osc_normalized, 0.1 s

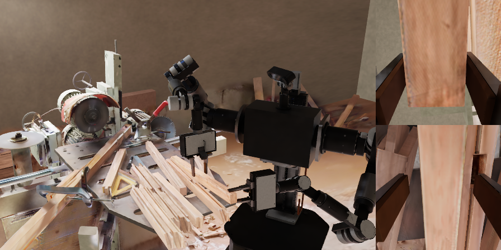R 611 -175 69, 6 9 -99, 83 -56 0, 49. L 734 18 73, 72 -70 -2, 5 9 -99, 38. Base. Head -35 31. Camera 1922 492 808, -82 -45 -34, -48 88 0

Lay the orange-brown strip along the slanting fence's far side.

[-0.001, 0.002, -0.003, 0.000, 0.000, 0.000, -0.34, 0.000, 0.000, 0.000, 0.000, 0.000, 0.000, 0.10, 0.000, 0.000, 0.000, 0.000, 0.000]
